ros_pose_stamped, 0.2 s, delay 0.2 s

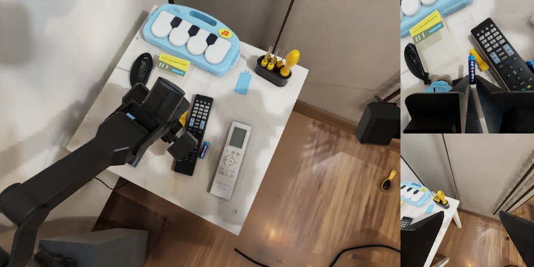R 352 -318 300, 78 -3 -62, -3 -100 1, 86. L 377 98 63, 46 -12 -88, -63 -74 -23, 8. Camera 154 0 762, 26 2 -96, 8 -100 0
right_pose: {position: {x: 0.3523, y: -0.3176, z: 0.2998}, orientation: {x: 0.901, y: -0.011, z: 0.433, w: 0.009}}
right_gripper: {position: 0.0860}
left_pose: {position: {x: 0.3772, y: 0.0979, z: 0.0634}, orientation: {x: -0.901, y: 0.359, z: -0.244, w: 0.030}}
left_gripper: {position: 0.0079}

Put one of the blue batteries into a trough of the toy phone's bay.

right_pose: {position: {x: 0.3523, y: -0.3178, z: 0.2999}, orientation: {x: 0.901, y: -0.012, z: 0.434, w: 0.009}}
left_pose: {position: {x: 0.3448, y: 0.2049, z: 0.0615}, orientation: {x: -0.895, y: 0.373, z: -0.234, w: 0.075}}
left_gripper: {position: 0.0000}
